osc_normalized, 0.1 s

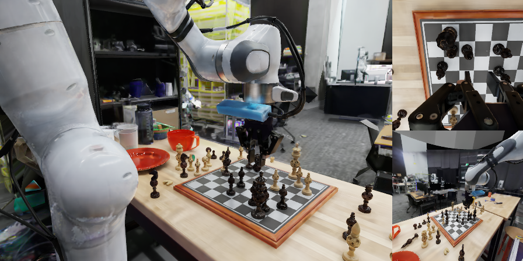R 437 -28 143, 2 1 -100, 1 100 1, 28. Camera -104 -389 395, 64 72 -25, 75 -67 -1

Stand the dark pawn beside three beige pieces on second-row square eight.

[0.010, -0.046, 0.000, 0.000, 0.000, 0.000, 0.33]
